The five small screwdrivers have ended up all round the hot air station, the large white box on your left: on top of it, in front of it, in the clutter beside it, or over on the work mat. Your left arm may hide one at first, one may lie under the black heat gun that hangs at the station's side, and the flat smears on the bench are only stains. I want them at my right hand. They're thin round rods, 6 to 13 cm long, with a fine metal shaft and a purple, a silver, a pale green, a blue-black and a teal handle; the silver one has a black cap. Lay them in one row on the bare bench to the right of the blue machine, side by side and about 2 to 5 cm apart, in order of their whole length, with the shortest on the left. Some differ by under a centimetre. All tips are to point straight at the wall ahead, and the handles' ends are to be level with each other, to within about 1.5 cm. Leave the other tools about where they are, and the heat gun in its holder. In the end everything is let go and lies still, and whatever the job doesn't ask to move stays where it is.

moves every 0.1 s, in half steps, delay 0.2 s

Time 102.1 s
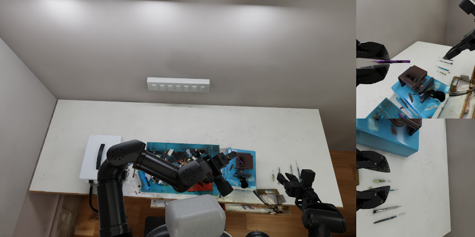C563 R636805319499574568600505496031e619755199 L568768334567561543443579476008e445708309

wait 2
R435440538513476505500e519482508
R267316583537422515500e556444527
R306346563531436510500e546452524
R250344502526418511500e550440533
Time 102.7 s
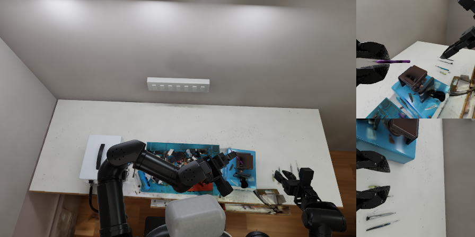C563 R624795325485568572599510511031e622752200 L568768333566561543443579476008e445708309

R241364459518414516500e547438536
R341412466515448506500e528462524
R473490488500492500500
hold
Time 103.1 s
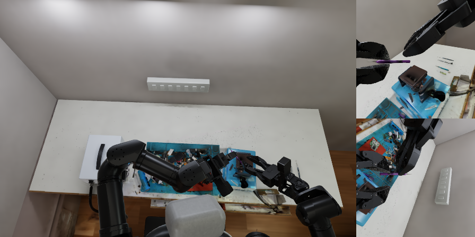C563 R576764326441551562577512563031e631741207 L568768333566561543443579476008e445708309

hold
hold
hold
hold
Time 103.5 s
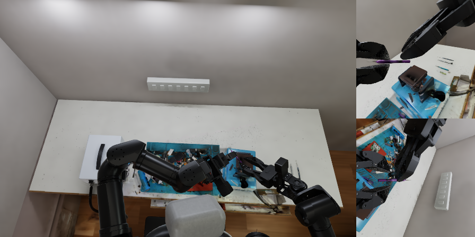C563 R574764325440552561576512564031e632740207 L568768333566561543443579476008e445708309

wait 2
R498506504502500501494
R497510505502500501494
R496514500500500500495
R496512500
R495510502
R495510502
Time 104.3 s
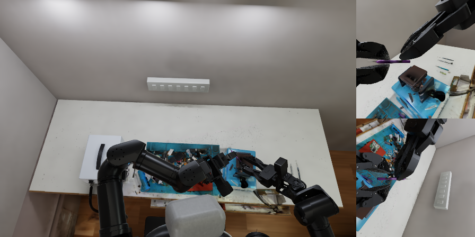C563 R574765326440551562576511564026e632740207 L568768333566561543443579476008e445708309

R495510502
R495510502
R495510502
R496510503
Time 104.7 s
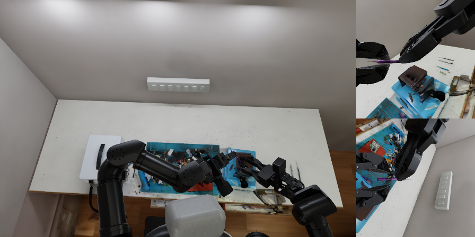C563 R573767326440551562576511564026e632741207 L568768333566561543443579476008e445708309

R496510503
R496508503
R496508503
R497506501500500500474
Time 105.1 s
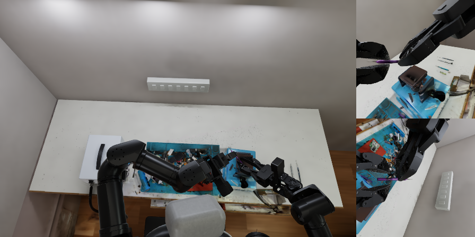C563 R572769327440551562576511564026e632741207 L568768333566561543443579476008e445708309

R498504499499500502474
R498502499499500502481
R498502499500500500494
R500502500500500500494
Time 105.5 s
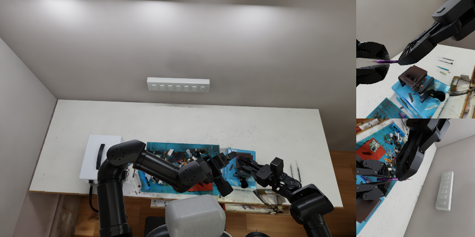C563 R572769327440551562576511564006e632741208 L568768333566561543443579476008e445708309

R500502500500500500494
L500500500498500499522
L500498500498500499522
L489488492500500500519
L478480482500500500508
L475458478
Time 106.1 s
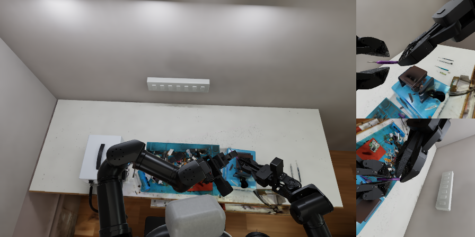C563 R572770327440551562576511564006e632741208 L567767333567561543443579476025e444708309

L478444482
L489458492
L496484498
hold
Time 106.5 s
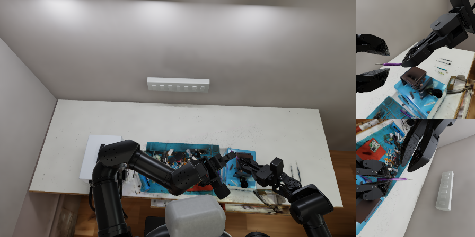C563 R572770327440551562576511564006e632741208 L563760329567561543443579476029e441705309

hold
R516504508500504500494e499502502
R561516530501516498494e493512496
R622534553504530497494e482528491
R676556561505542496494e473542488
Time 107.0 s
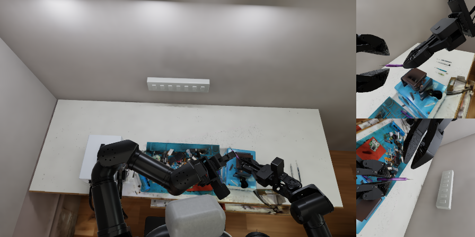C563 R575771329442551564578511562006e631742207 L563759329567561543444579476029e440704308

R712588548498552495494e464552488
R725620519494554495494e456556488
R715644486490552493494e453558491
R691666454483548493494e449556494
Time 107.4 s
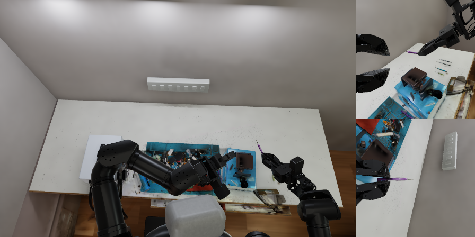C563 R612785339467552578593506535006e625750205 L563759329567561543444579476029e440704308

R650670434480540496494e453550500
R608656428479532498494e458542503
R566624435482522500494e467532503
R532574460491512500494e478520502
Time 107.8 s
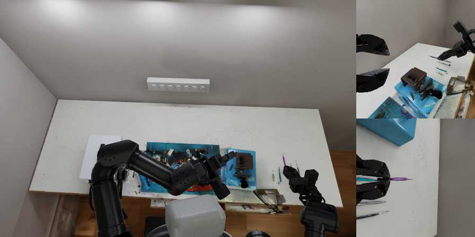C563 R649818329495563577600503504006e616760204 L563759329567561543443579476029e440704308

R512528486e492508503
hold
R500496504
R501496503
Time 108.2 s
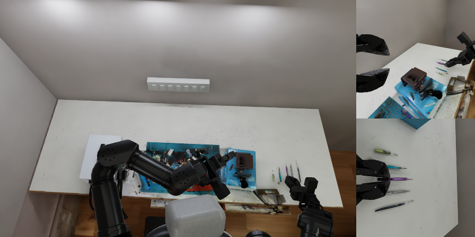C563 R655831321501568573600503496006e612764204 L563759329567561543443579476029e440704308

R501496503
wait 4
R502512501
R500524500
R498532499
R496526498
R496518498
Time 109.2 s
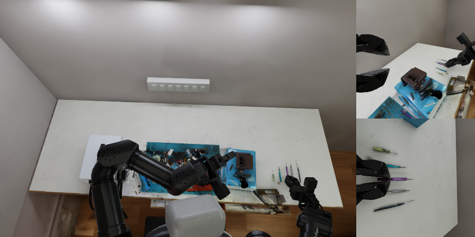C563 R655833322502568574600502496006e612765204 L563759329567561543443579476029e440704308

R496510498499500502514
R498506499499500502513
R498502499500500500511
R498502499500500500505
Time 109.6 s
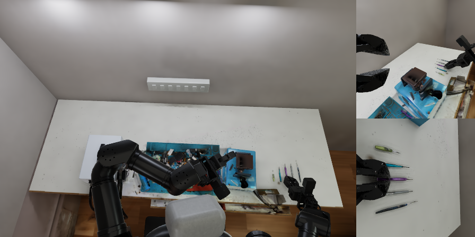C563 R655836322502568573600502496010e611765205 L563759329567561543443579476029e440704308

R498472499
R499444497
R504406502501500498540
R504388502501500498540
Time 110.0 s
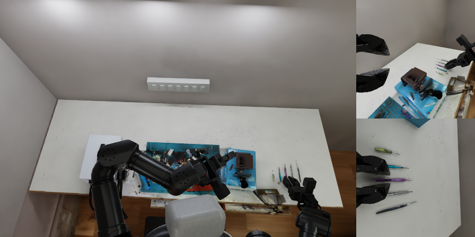C563 R655833322501568573600503495017e612764204 L563759329567561543443579476029e440704308

R503376504501498498540
R504376502501498498540
R503424504502500496536
R503472504502500496526
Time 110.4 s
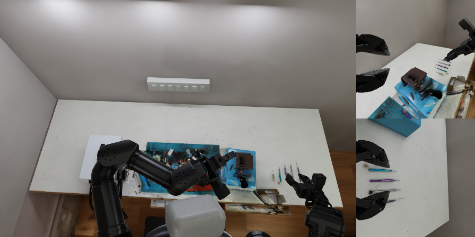C563 R655812321501569573600504495060e615760202 L563759329567561543443579476029e440704308

R499502497499500502513
R498502499499500502505
hold
hold
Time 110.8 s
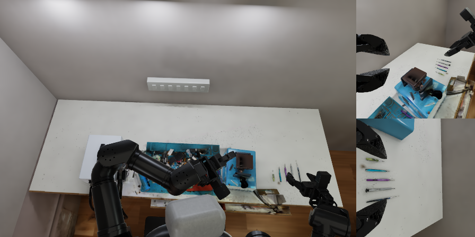C563 R655805322502568573600502496091e617759202 L563759329567561543443579476029e440704308

hold
hold
hold
hold
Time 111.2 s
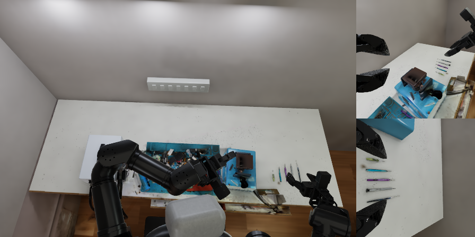C563 R655805322502568573600503495092e617759202 L563759329567561543443579476029e440704308

hold
hold
hold
hold
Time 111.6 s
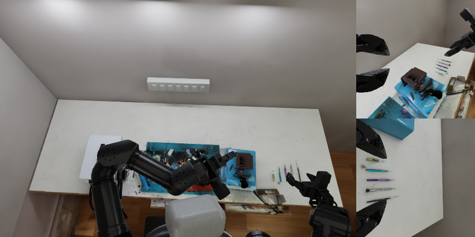C563 R655805322501568573600503496092e617759202 L563759329567561543443579476029e440704308

hold
hold
hold
hold
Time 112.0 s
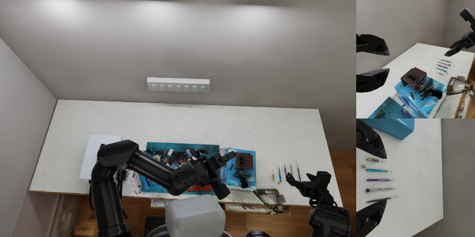C563 R655805322501568573600503496092e617759202 L563759329567561543443579476029e440704308

done
